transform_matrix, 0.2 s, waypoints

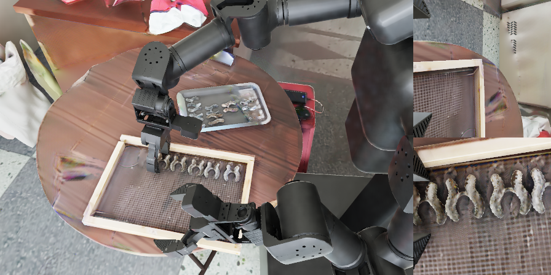R 536 -16 13, 4 -1 -100, 22 98 0, 68. L 480 222 133, 80 -14 -59, -17 -99 2, 108. Camera 347 520 846, 5 -61 -79, -100 -8 0
right matrix: -0.975 0.216 0.041 0.536 0.216 0.976 -0.007 -0.016 -0.042 0.002 -0.999 0.013; gripper: 0.068
left matrix: 0.579 -0.166 0.798 0.480 -0.084 -0.986 -0.144 0.222 0.811 0.016 -0.585 0.133; gripper: 0.108

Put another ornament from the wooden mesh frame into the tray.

right matrix: -0.976 0.216 0.040 0.536 0.215 0.976 -0.009 -0.015 -0.041 0.000 -0.999 0.013; gripper: 0.066
